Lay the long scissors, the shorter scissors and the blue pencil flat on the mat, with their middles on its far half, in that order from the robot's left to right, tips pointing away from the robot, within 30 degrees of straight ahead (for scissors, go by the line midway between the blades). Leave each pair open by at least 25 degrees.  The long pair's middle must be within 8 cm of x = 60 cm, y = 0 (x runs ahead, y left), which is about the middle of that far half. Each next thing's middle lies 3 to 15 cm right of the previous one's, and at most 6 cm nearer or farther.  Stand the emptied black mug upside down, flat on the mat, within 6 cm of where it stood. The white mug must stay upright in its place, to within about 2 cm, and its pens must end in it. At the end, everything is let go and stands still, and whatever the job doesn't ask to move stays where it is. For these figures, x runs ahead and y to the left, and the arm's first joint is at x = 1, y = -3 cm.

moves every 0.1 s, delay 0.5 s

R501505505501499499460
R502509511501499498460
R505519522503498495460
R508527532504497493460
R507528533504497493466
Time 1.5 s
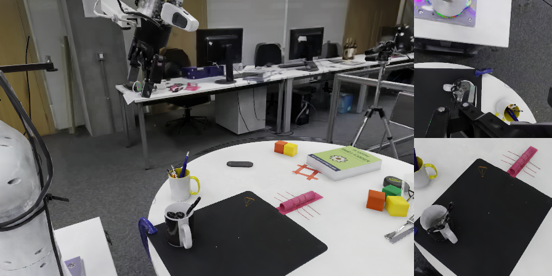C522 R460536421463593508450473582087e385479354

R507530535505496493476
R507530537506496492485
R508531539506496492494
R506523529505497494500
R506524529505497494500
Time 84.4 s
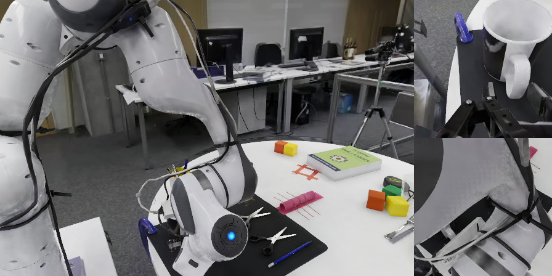C522 R485640413471564571593502536046e453493394

R507505505
R507504505
R507504505
R506504504
R504503502
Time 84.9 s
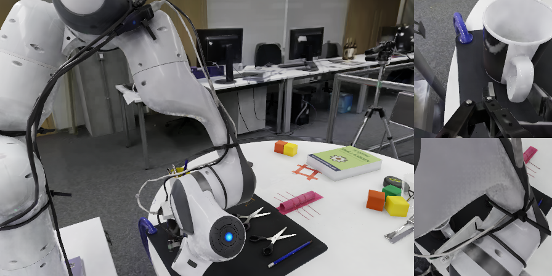C522 R484641414471564571593502536046e453494395

R503502500
hold
hold
hold
hold
R499498501
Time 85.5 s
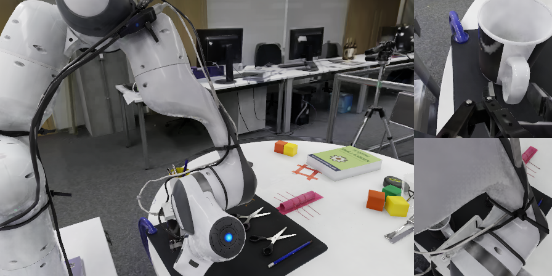C522 R486643415473564571593500536046e454495396

R499498501
R499498501
R499498501
R499498501
R499498501
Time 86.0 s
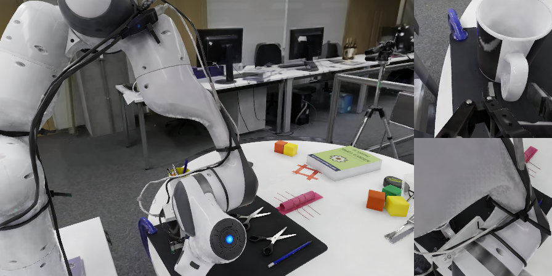C522 R486643415473564572594500535046e454495396

R499498501500500500460
R499498501500500500460
R499498501500500500460
R499498501500500500468
R499498501500500500477
R499498501500500501483
R500493500498499500483
R500488500497499499483
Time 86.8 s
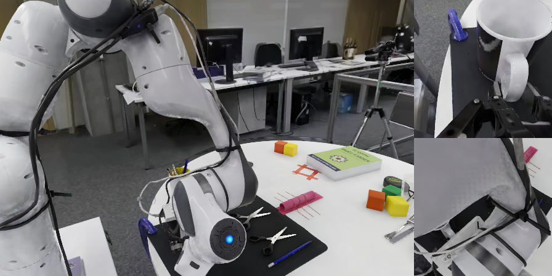C522 R486643415473564572593500535023e454495396

R501479500491498497490
R502471499487497496490
R502467500482496494490
R501465501480496492490
R499466503480497490490
R498468504480497490490
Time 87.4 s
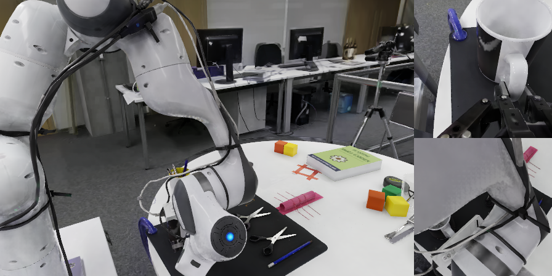C522 R487642415473566570593499537018e451493395

R497470504480497489490
R497472504480497489490
R498475505481497488490
R498477506482497488490
R498479507482497488490
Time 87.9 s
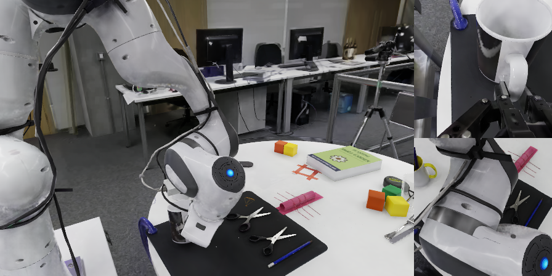C522 R490633415477585547590501544018e437483388

R498481508482497487490
R498484508482497487490
R499487507482497486490
R499490506481497486490
R500492505481496486490
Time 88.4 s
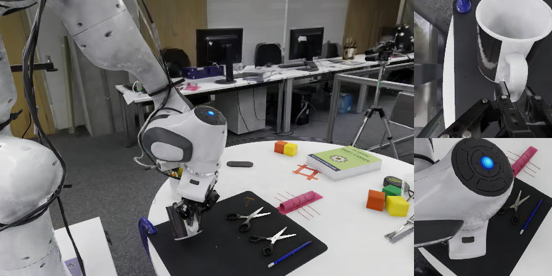C522 R490626416488598518587501550018e425477377

R499494504480496486490
R499495502479497487490
R502495502478497486490
R505496503477497485490
R507499504477496484490
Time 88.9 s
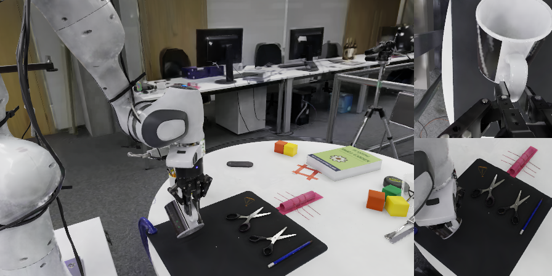C522 R489621421506600494583498556018e421475373

R507503506476496484490
R506507507478496484490
R507509507480497485490
R508508505484498489490
R509508503488499492490
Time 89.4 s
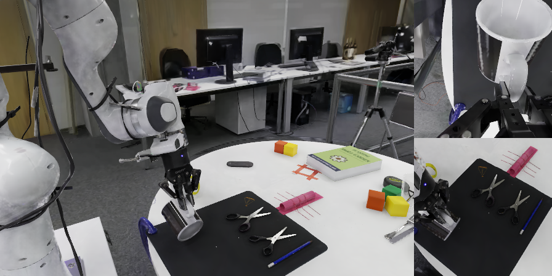C522 R486620423526592470579498562018e419476379

R511507502490499494490
R511505500491499495490
R510505499493499496490
R509505499494499496490
R508504498495500497490
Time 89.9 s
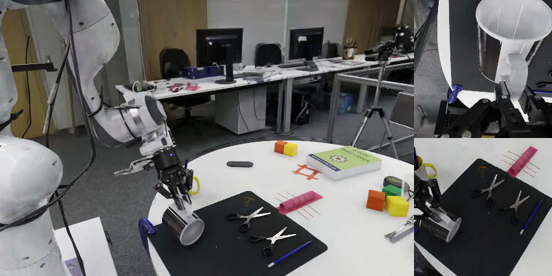C522 R484622426538582457576498564018e421478388

R508505498495500497490
R507504498495500497490
R507504498495500498490
R506504498495500498490
R506504498495499498490
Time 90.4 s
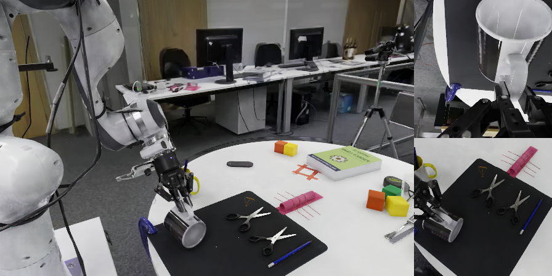C522 R485624426540580455576498565018e422479392

R506504497495499498490
R505504498496500498490
R504504498497500499490
R502503498
R501503498
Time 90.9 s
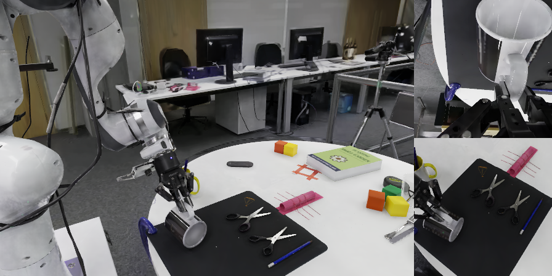C522 R486624426541579454576498565018e423480394

R500503498
R499503498
R499503498
R499503498
R499503498
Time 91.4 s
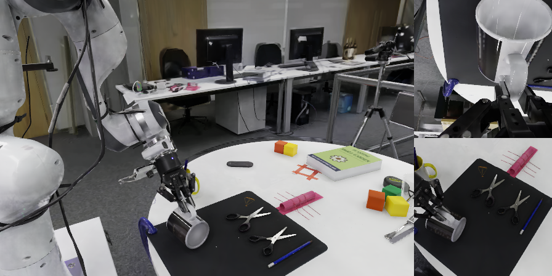C522 R487625426543576451576499565018e423480396

R499503498
R499503498
R499503498
R499503498500500501514
R499503498500500501512
R499503498502500503512
R499501500505500504500
R499498503512500509500
R498497503516500513500
R496495501520500517500
R493492500522500519500
